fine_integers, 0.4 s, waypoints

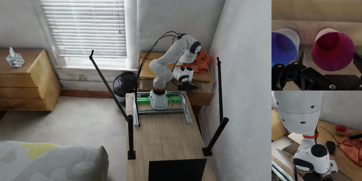R 212 -336 -144, 3 -3 -100, 10 99 -2, 89. Camera -1206 252 1310, 71 -2 -71, -3 -100 0
21221,-33595,-14441,1572,31036,-367,8860

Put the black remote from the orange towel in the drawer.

21902,-33177,4391,1941,31106,-520,8860
